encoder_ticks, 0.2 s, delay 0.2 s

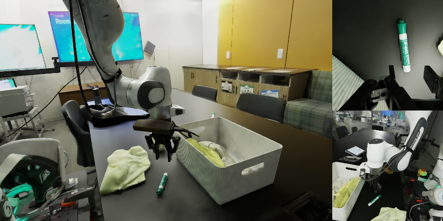R joints -5 20 21 -134 -17 152 -14, 485 151 127, -2 -2 -100, -70 72 0, 46. Camera 271 -438 517, 36 88 -30, 92 -39 -6
1987,2274,2288,520,1850,3776,1883,46

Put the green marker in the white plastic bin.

1997,2348,2256,510,1779,3868,1855,46
